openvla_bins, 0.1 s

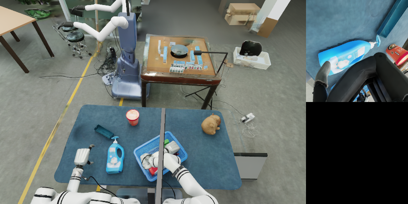R 136 367 1244, -9 32 94, 83 -50 25, 49, tips 1 87 131, -12 127 156, -15 76 85, -31 80 76, -49 80 72. L -420 365 1092, 36 18 92, 1 -98 20, 96, tips 7 64 141, 20 153 141, 24 82 98, 35 81 74, 51 81 66. Camera 1266, 3 -62 -79

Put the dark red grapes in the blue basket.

128 128 128 128 128 128 144 128 128 128 128 129 128 128 128 128 128 128 128 128 128 128 128 128 128 128 128 128 255 128 128 128 128 128 128 128 128 128 128 128 128 128 128 128
